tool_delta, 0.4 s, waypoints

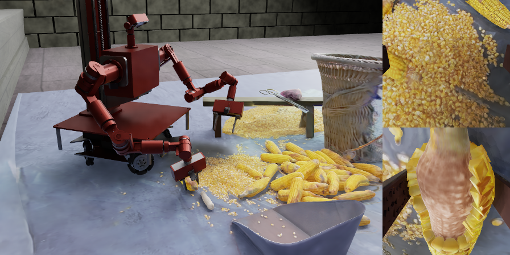R 0 868 1560, 10 92 38, -88 26 -40, 60. L 177 678 1825, -23 71 -67, -95 -3 30, 94. Camera 904, 0 34 94, 100 0 0

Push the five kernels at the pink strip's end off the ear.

R500500500500500500459 L506497506498503505500
